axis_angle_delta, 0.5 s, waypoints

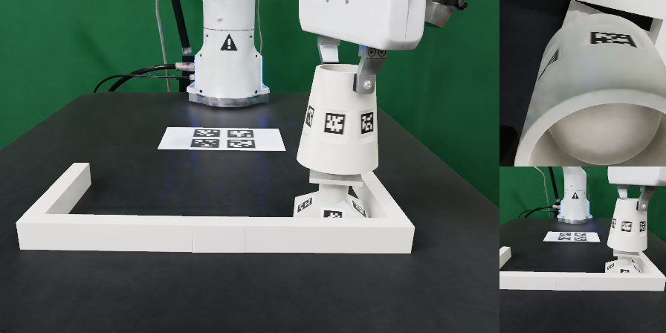R 596 98 170, 0 0 -100, 99 17 0, 64. Camera 1082 -41 249, -93 8 -35, 8 100 3

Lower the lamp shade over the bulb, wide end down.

position: 0.0 -0.1 -1.2; rotation: -0.87 0.50 -0.07 0.3; gripper: 2.3
